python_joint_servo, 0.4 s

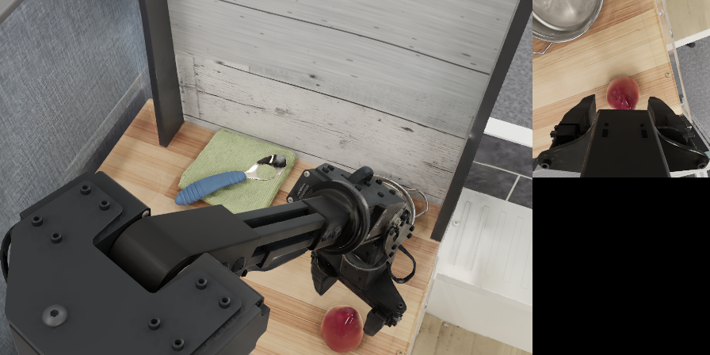R joints -17 9 31 3 49 0, 263 -82 60, -1 1 -100, -35 -93 -1, 49. Camera -20 -119 625, 55 24 -80, 40 -92 0
arm.servo_j([-0.303, 0.153, 0.549, 0.046, 0.850, 0.005])
arm.gripper.move(0.049)

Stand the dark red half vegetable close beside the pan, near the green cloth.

arm.servo_j([-0.302, 0.121, 0.585, 0.029, 0.846, -0.008])
arm.gripper.move(0.051)
